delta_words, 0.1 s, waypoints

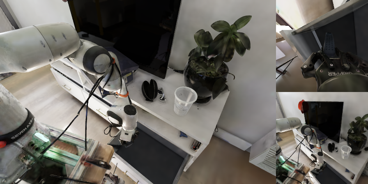R -62 955 424, -6 100 -8, 85 9 52, 52. Camera 1203, 0 72 69, 100 0 0

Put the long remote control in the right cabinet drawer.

R right 6 down 38 away 11 ccw 6 close 40
